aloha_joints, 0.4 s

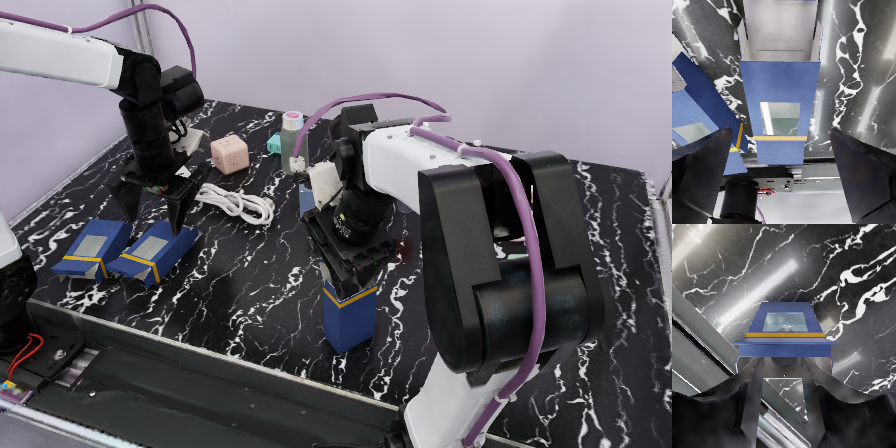R joints 38 77 56 -47 -9 -18, 204 -124 115, 21 35 -91, 85 -53 -1, 32. L joints -16 92 64 -59 -1 -17, 245 232 81, 6 1 -100, 2 -100 0, 86. Camera -305 -324 651, 72 31 -63, 40 -92 0
[-0.284, 1.614, 1.125, -1.030, -0.023, -0.291, 0.99, 0.656, 1.342, 0.981, -0.824, -0.155, -0.313, 0.37]

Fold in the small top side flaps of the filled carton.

[-0.284, 1.614, 1.125, -1.030, -0.023, -0.291, 1.00, 0.662, 1.354, 1.134, -0.978, -0.150, -0.342, 0.36]
